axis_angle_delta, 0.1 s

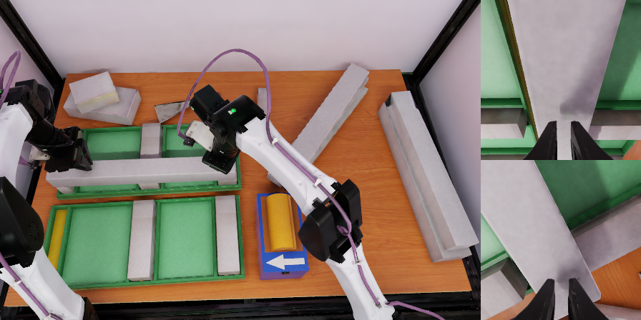R 387 35 123, 16 15 -98, 90 -42 8, 9. L 370 358 122, 1 -27 -96, 100 7 -1, 9. Camera -6 1 870, 47 -2 -88, 0 -100 2

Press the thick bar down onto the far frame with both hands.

right position: -0.2 -0.2 -2.5; rotation: -0.71 0.70 0.00 3.4; gripper: 0.8
left position: -0.2 0.1 -2.0; rotation: -0.07 1.00 -0.05 2.1; gripper: 0.8
